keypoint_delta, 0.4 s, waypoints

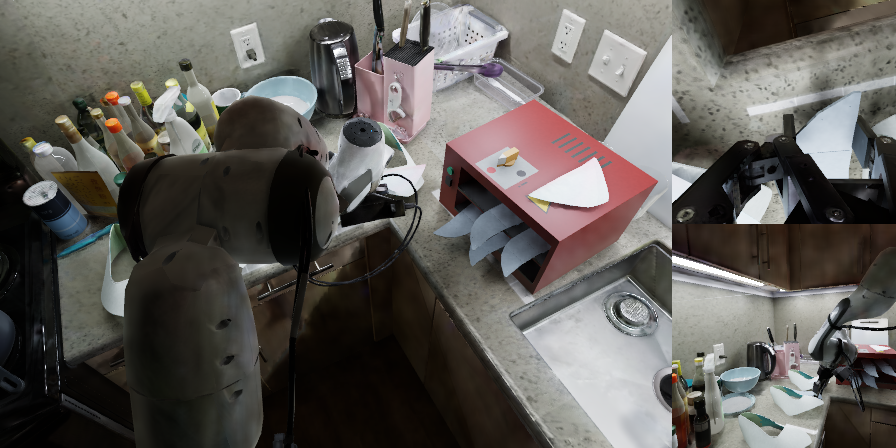R -31 839 695, -7 96 27, -98 -3 -18, 44. Camera 862, -8 79 61, 99 10 0

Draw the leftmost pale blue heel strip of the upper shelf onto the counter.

R500501501511500501489500497
